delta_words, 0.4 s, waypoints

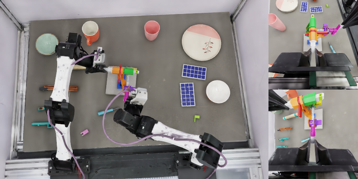R -32 1274 273, -14 60 79, 95 31 -7, 14. L -141 1258 435, 85 52 -9, -9 -3 -100, 13. Camera 1441, 0 97 26, 100 0 0

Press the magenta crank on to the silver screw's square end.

R left 15 up 1 near 2 tipnear 1 tipright 3 close 14 L right 0 tipaway 0 close 13
